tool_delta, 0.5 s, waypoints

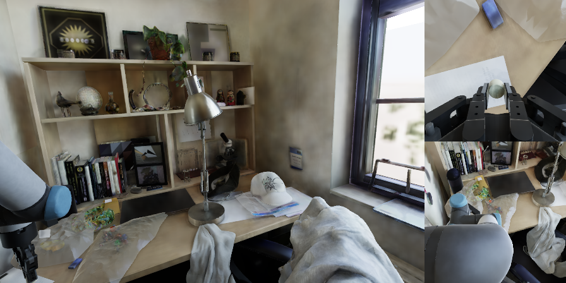R -557 457 515, 0 100 0, 83 0 -56, 22. Camera 518, -1 19 98, 100 6 0

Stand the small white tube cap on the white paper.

R498500506500500500479
